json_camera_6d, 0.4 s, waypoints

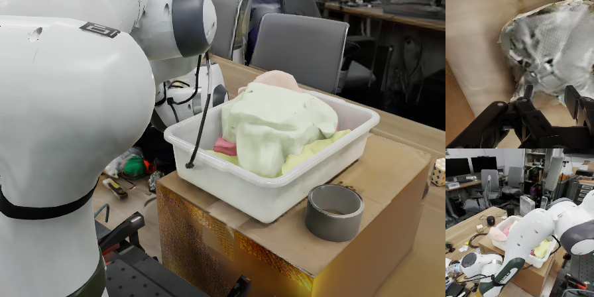R 2 98 1220, 13 88 46, -53 -33 78, 36. Camera 727, 0 -87 -49
{"arm": {"position": [0.002, 0.098, 1.220], "rotation": [-0.837, 0.345, -0.425, -0.532, -0.331, 0.779], "gripper": 0.036}}

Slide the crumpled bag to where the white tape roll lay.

{"arm": {"position": [0.002, 0.101, 1.231], "rotation": [-0.832, 0.360, -0.421, -0.538, -0.339, 0.772], "gripper": 0.036}}
